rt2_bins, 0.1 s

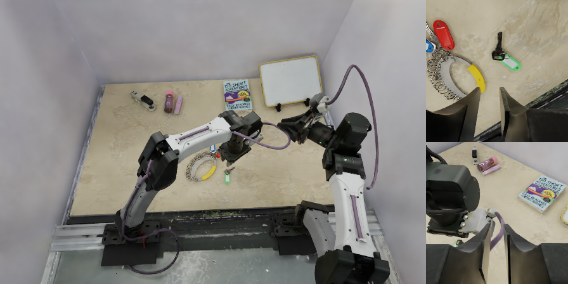R 266 -226 294, 70 71 -9, 71 -71 -1, 16. L 237 -54 92, 10 -8 -99, -82 -57 -4, 24. Camera -149 13 879, 52 -2 -86, -4 -100 -1

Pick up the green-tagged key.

0 128 128 128 128 128 128 207 130 125 123 128 129 128 183
